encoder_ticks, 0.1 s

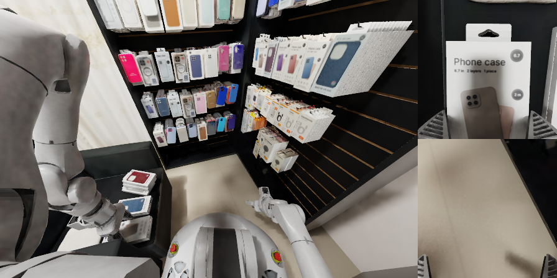R joints -67 0 0 -101 0 -56 0, 420 -229 -168, 48 0 -88, -1 -100 -1, 119. L joints -70 13 -139 -135 115 23 -21, 176 428 52, 0 0 -100, 96 27 0, 86. Base. Head 4 39. Camera 38 28 683, 78 8 -62, 6 -100 -5
1284,2053,2053,896,2053,1415,2045,119,1248,2199,464,512,3352,2309,1814,86,0,0,2048,2097,2487

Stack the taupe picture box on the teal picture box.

1284,2053,2053,896,2053,1415,2045,119,1248,2200,463,514,3350,2309,1813,82,0,0,2048,2097,2487
